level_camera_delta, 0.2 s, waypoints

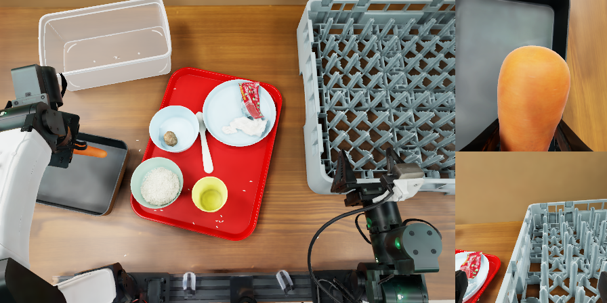R 263 595 186, -10 5 99, 99 11 9, 95. L -348 643 227, -38 91 20, 16 -15 98, 35. Camera 789, 0 95 31, 100 0 0

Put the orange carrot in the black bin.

R500500500 L496556491492502499494
